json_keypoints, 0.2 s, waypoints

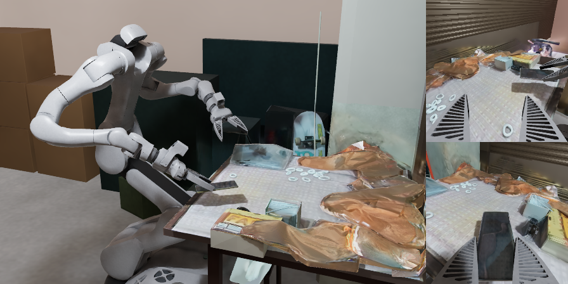R 404 -162 84, 79 33 -52, 46 -87 15, 77. L 406 154 191, 66 -62 -43, -72 -67 -15, 113. Camera 976 -1663 851, -33 88 -34, 94 35 0
{"right": {"points": [309.4, -201.4, 146.2, 381.8, -119.8, 76.8, 426.5, -204.0, 91.5]}, "left": {"points": [326.2, 227.7, 241.8, 357.5, 109.1, 180.5, 453.7, 198.3, 200.8]}}

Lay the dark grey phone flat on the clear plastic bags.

{"right": {"points": [329.7, -186.7, 154.1, 392.7, -101.7, 86.0, 440.3, -158.6, 101.1]}, "left": {"points": [351.9, 216.9, 241.6, 363.4, 102.1, 167.4, 473.4, 169.3, 199.4]}}
